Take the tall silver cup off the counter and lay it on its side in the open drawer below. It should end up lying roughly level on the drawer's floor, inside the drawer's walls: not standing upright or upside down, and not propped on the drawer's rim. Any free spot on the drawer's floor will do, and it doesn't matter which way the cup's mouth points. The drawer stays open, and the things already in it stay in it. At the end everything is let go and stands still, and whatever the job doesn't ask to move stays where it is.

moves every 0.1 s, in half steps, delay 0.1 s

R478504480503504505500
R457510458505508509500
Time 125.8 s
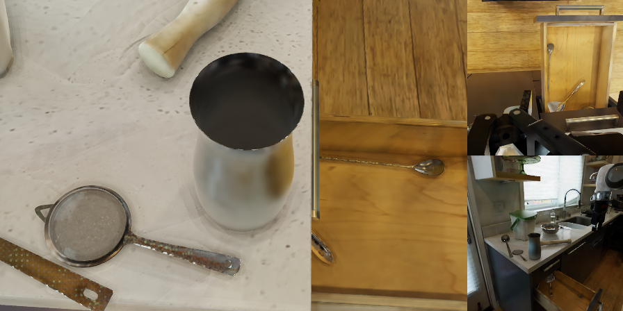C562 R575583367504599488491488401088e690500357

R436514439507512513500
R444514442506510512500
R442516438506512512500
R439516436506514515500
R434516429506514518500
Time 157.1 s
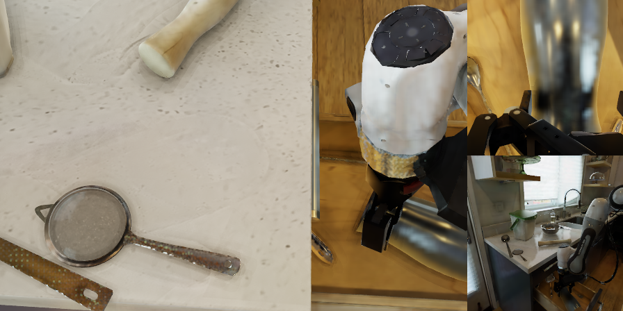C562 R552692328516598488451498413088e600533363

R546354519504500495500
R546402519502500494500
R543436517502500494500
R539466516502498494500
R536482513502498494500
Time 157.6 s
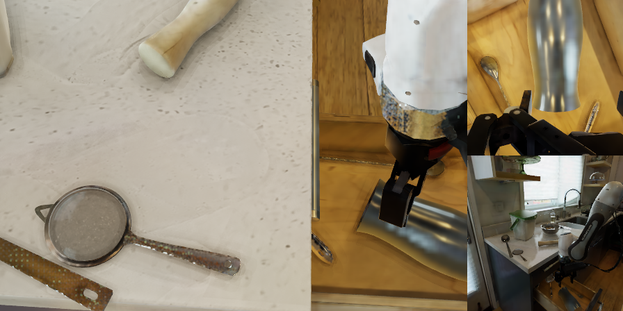C562 R553673328516598489451498413088e612519363

R531486509
R528486510
R521484509
R514486508
R506490505
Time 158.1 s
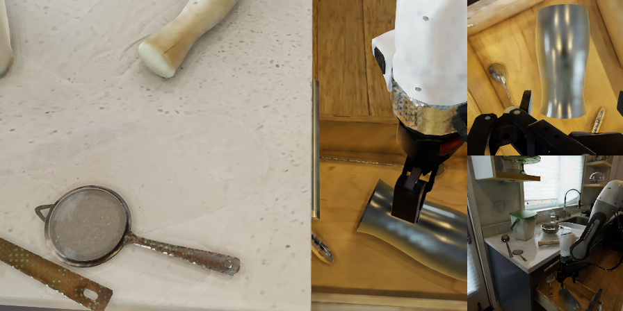C562 R557672329518598489452500412088e613517363

R502494501
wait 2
R498504499
R498504499
R498504499
R498504499
R498504499
R498504499
R498504499
R498504499
R498504499
R498504499
R497504497
R496502499
R496502499
R496500499
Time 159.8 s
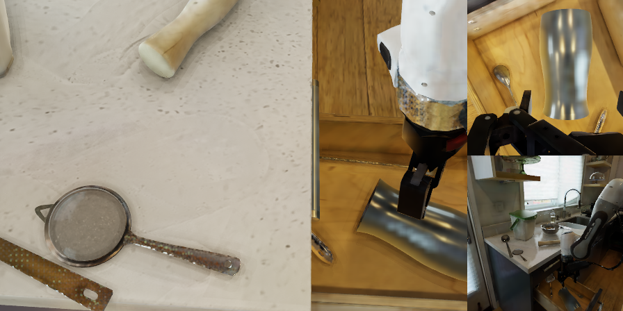C562 R558671330519598490452500412088e615516363

R496500499
R496500499
R496500499
R496500499
R496500499
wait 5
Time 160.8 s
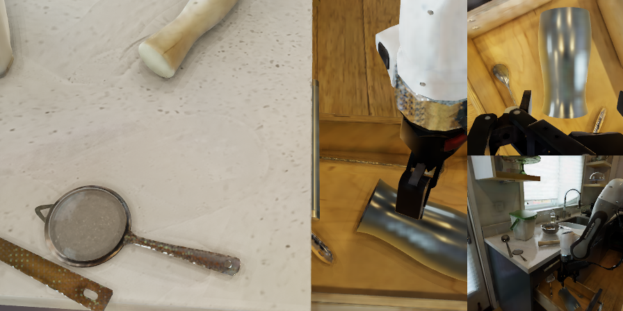C562 R557671330519598490452500412088e614516363

hold
hold
hold
hold
hold
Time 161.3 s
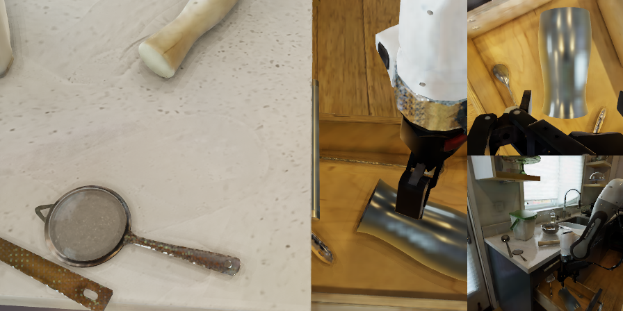C562 R557671330519598490452500412088e614516363

done
